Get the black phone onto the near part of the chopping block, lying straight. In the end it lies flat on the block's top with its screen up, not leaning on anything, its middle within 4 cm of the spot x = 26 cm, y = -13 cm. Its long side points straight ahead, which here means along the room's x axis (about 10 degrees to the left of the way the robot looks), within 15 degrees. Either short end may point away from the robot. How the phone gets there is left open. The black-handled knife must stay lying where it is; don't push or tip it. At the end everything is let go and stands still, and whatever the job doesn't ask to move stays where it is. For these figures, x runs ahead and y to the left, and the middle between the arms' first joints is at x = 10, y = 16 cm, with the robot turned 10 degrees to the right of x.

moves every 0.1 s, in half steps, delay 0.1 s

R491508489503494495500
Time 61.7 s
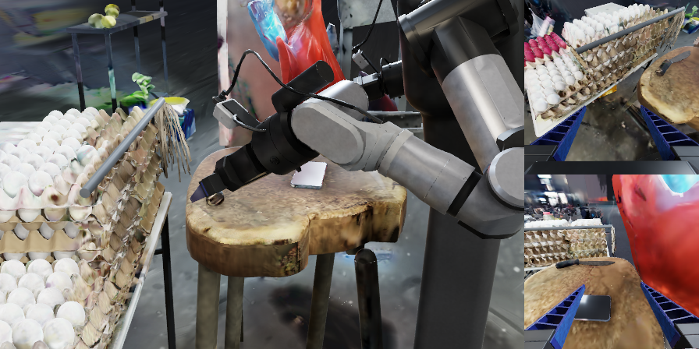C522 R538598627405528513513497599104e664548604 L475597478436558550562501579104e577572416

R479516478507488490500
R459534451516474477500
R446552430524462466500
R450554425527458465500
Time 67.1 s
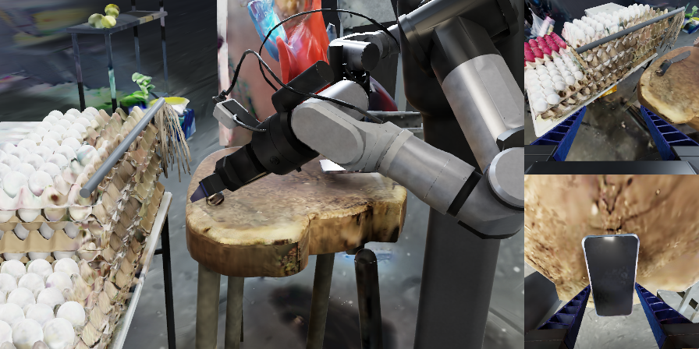C522 R558635600501600501501499600082e606550633 L475597478436558550562501579104e577572416

R525520496499530502490
R516518499500518500490
R504508498500508500490
hold
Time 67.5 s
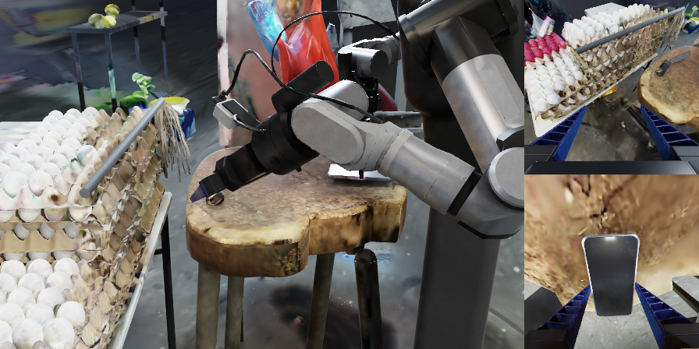C522 R562639599500600500521500598082e611552633 L475597478436558550562501579104e577572416

hold
hold
R500508500
R500516500
R504516498
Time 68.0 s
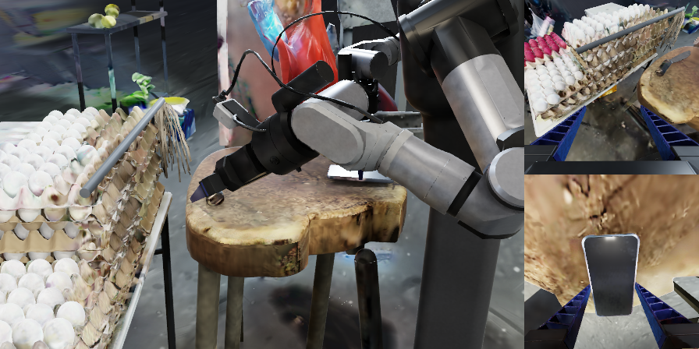C522 R562640599500600500521500598082e611552633 L475597478436558550562501579104e577572416

R504512498
R501508498500500500523
R501504498500500500523
R501502498500498500519
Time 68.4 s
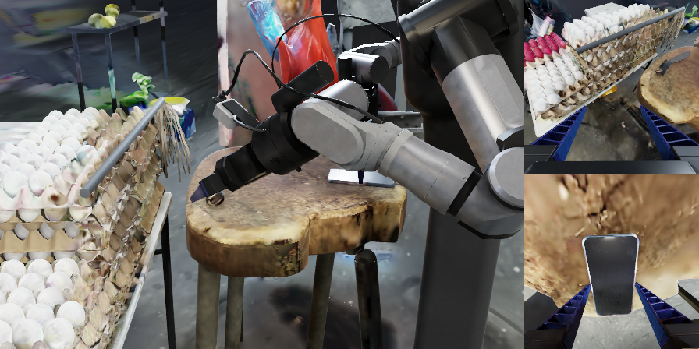C522 R562642599500600500522500598092e611553632 L475597478436558550562501579104e577572416

hold
hold
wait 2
R501482498
R500464500
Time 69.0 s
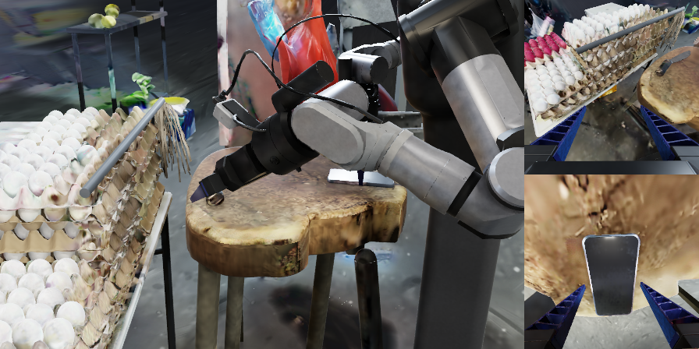C522 R563642599500600500521500598103e611553632 L475597478436558550562501579104e577572416

R495438504
R496422502
R493432503
R493448503
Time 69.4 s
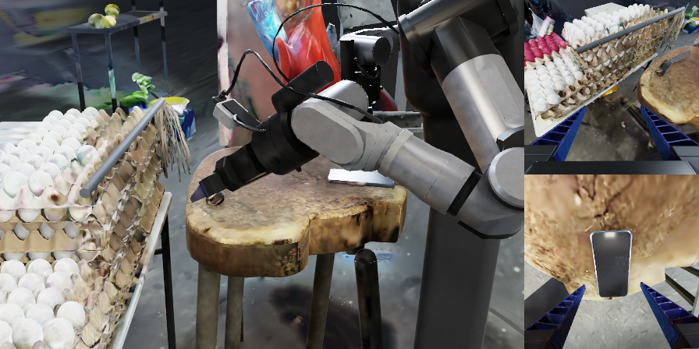C522 R563630598501600500521500598103e611547634 L475597478436558550562501579104e577572416

R496472502
R496490502
hold
hold
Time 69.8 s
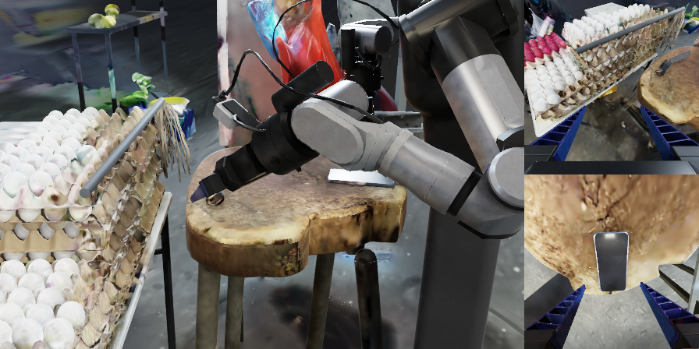C522 R563625599500600500521500598103e611545635 L475597478436558550562501579104e577572416

hold
hold
hold
hold
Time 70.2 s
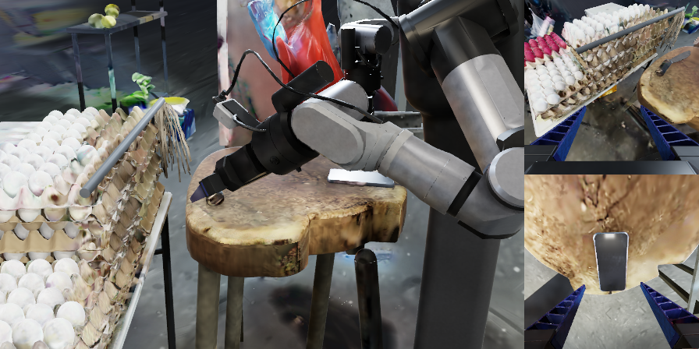C522 R563625599500600500521500598103e611545635 L475597478436558550562501579104e577572416

hold
hold
hold
hold
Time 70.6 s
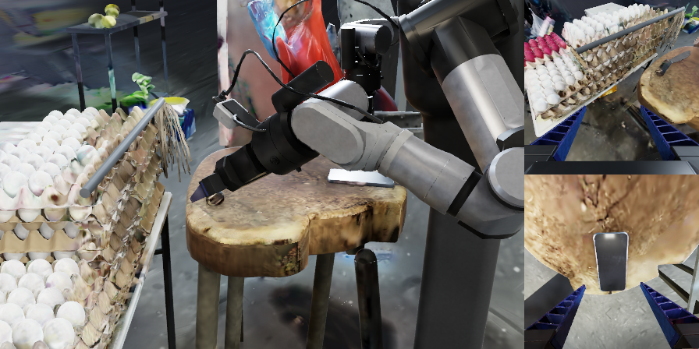C522 R563625599500600500521500598103e611545635 L475597478436558550562501579104e577572416

hold
hold
hold
hold
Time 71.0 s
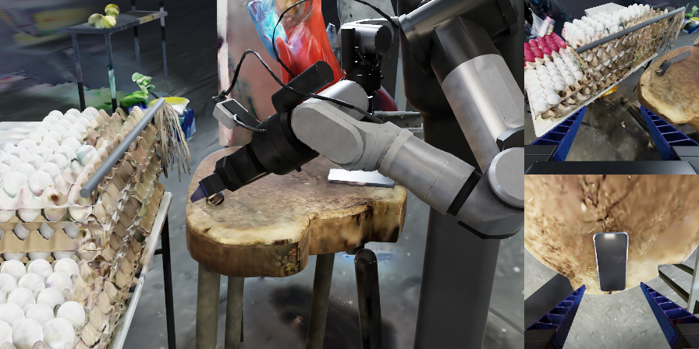C522 R563625599500600500521500598103e611545635 L475597478436558550562501579104e577572416

done
